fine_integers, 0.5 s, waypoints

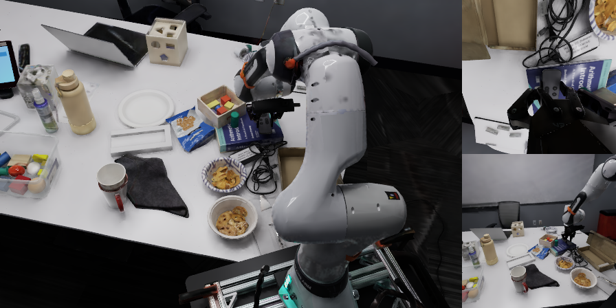R 629 -106 81, 0 -2 -100, 21 98 -2, 46. Camera -365 333 1159, 62 -20 -76, -29 -96 1
62870,-10562,8114,-3349,-31234,296,4633

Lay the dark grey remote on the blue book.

63867,-10056,6014,-3094,-31448,72,616
